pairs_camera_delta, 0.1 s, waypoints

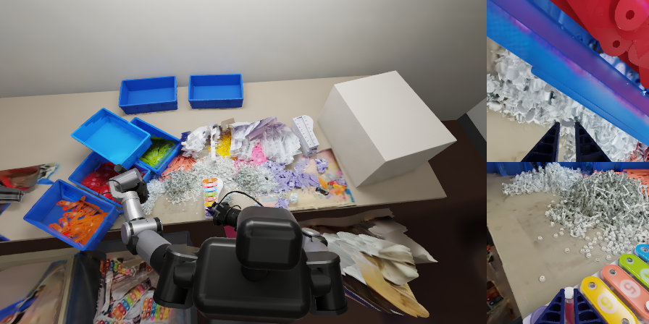R -188 247 1260, -86 -17 49, 41 -80 44, 10. L -520 179 1297, -7 36 93, -22 -92 34, 16. Camera 1284, 2 -48 -88

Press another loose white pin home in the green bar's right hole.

R: position x=-2 y=+4 z=+7 rotation rx=-0.5 ry=+0.5 rz=+0.0 grip=-10 | L: position x=+0 y=+2 z=+4 rotation rx=+0.0 ry=+0.1 rz=+0.1 grip=-16
